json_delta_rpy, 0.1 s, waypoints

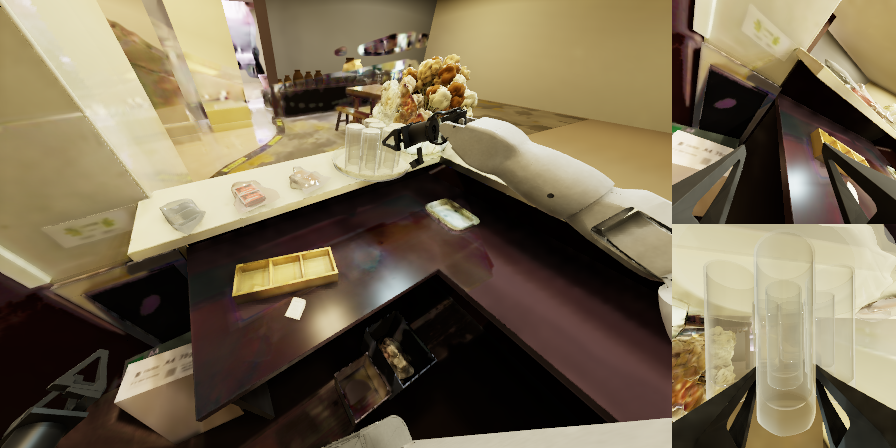R 796 -356 373, 83 35 -43, -39 92 0, 62. L 412 477 148, 98 -4 -20, 8 -82 56, 89. Base. Head -17 42. Camera 170 42 618, 71 -22 -67, -30 -95 0

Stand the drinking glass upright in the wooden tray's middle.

{"right": {"position": {"x": -2.5, "y": -1.3, "z": 2.0}, "rotation": {"roll": -0.9, "pitch": 2.0, "yaw": -0.2}, "grip": 0.22}, "left": {"position": {"x": -0.2, "y": 0.5, "z": 0.0}, "rotation": {"roll": -0.3, "pitch": -0.5, "yaw": -0.2}}, "base": {"forward": 0.0, "left": 0.1, "turn_left": 0.1}}
